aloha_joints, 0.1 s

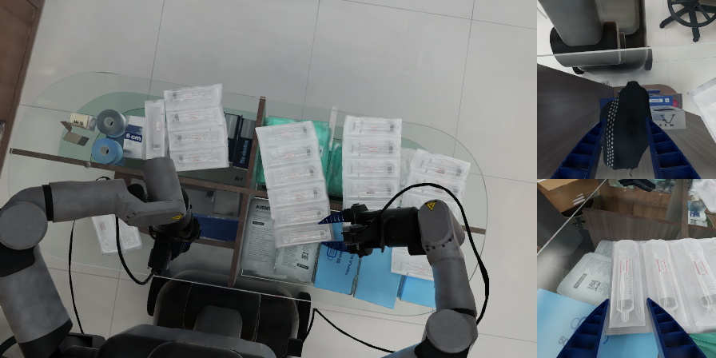R joints -57 -76 81 -68 26 -78 -37, 300 -248 19, -23 79 -58, 96 28 0, 44. L joints -98 53 -100 -106 -62 -71 29, 229 114 29, -42 2 -91, 4 100 0, 45. Camera 362 -84 1259, 4 0 -100, 15 -99 1
[-1.718, 0.924, -1.744, -1.853, -1.082, -1.236, 0.508, 0.44, -0.998, -1.320, 1.409, -1.186, 0.456, -1.356, -0.648, 0.43]

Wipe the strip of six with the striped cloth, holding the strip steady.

[-1.718, 0.925, -1.743, -1.853, -1.082, -1.237, 0.508, 0.44, -1.000, -1.320, 1.412, -1.187, 0.454, -1.356, -0.648, 0.38]
